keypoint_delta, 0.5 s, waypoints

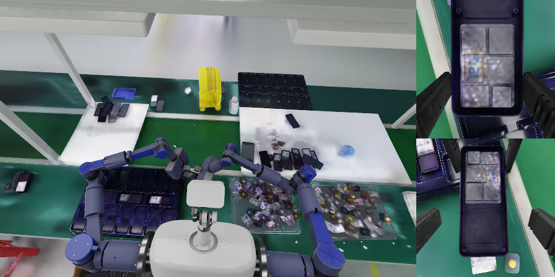R -43 1126 523, -48 86 17, 34 0 94, 73. L -111 1154 544, 37 92 -15, -32 -3 -95, 52. Camera 1308, 1 83 56, 100 -1 0

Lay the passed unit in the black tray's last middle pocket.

R499502499498499496502500504 L295557512558480544523478469
